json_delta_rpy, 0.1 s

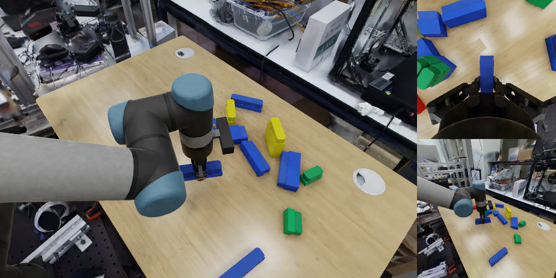R 520 -5 94, 1 0 -100, -44 -90 0, 29. Camera 349 -300 671, 35 51 -79, 82 -57 0

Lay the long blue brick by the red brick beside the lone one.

{"arm": {"position": {"x": -4.5, "y": -17.6, "z": -6.9}, "rotation": {"roll": 0.0, "pitch": -0.1, "yaw": 2.7}, "grip": 0.01}}
